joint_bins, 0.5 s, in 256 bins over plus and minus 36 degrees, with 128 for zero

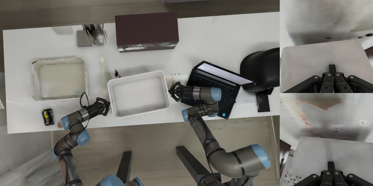R joints -77 -130 -101 -3 142 123, 660 -71 114, 15 84 -52, -99 10 -13, 0. L joints -56 -115 -108 -69 32 -57, 623 289 114, 32 -80 -51, 95 30 13, 0. Camera 611 111 1552, 4 -1 -100, -9 -100 0

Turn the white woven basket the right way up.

133 131 122 130 109 139 1 126 128 116 167 137 93 0
